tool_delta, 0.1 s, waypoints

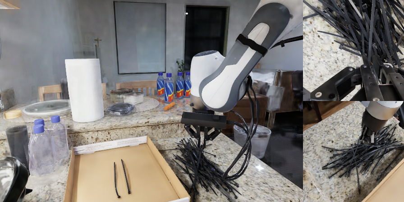R 188 334 626, 8 98 20, -94 0 35, 15. Camera 417, 0 25 97, 100 2 0

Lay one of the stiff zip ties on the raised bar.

R498504524500501500499
